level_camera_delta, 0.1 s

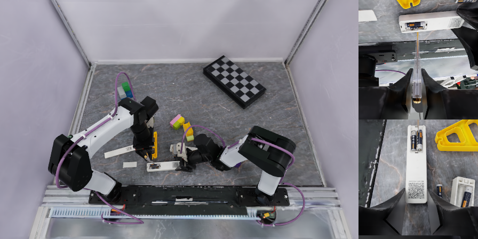R -37 932 294, -89 45 -6, -7 0 100, 36. L -144 819 293, 13 97 -21, 99 -13 5, 13. Camera 953, -2 87 49, 100 3 0

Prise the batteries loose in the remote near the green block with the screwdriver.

R501502499499500499489 L498512496498499501487
